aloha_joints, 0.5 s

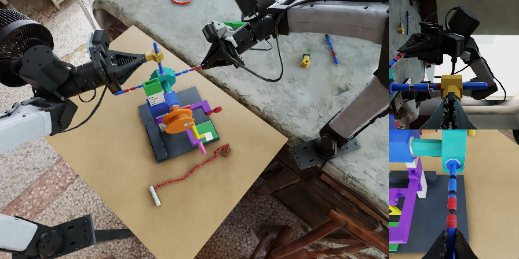R joints 22 95 64 -27 -54 -54, 293 -129 166, -2 87 -50, 100 4 2, 7. L joints -35 98 53 47 52 -91, 294 34 258, 6 -100 2, 0 2 100, 5. Camera -83 15 709, 36 -10 -93, -32 -95 -2
[-0.604, 1.715, 0.918, 0.826, 0.901, -1.584, 0.06, 0.389, 1.649, 1.109, -0.475, -0.950, -0.946, 0.08]

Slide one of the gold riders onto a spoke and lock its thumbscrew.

[-0.611, 1.705, 0.902, 0.818, 0.908, -1.575, 0.02, 0.389, 1.649, 1.109, -0.475, -0.950, -0.946, 0.05]
